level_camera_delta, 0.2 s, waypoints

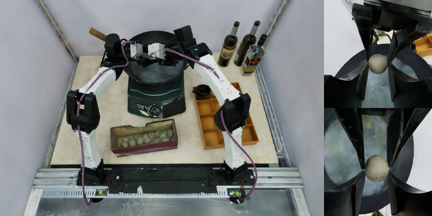R -21 685 645, -71 56 44, 1 -61 79, 40. L -46 667 635, 100 -1 5, 5 44 -89, 38. Camera 959, -3 88 48, 100 4 0

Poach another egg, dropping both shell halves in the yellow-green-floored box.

R522505482494511498489 L470480468501499502489
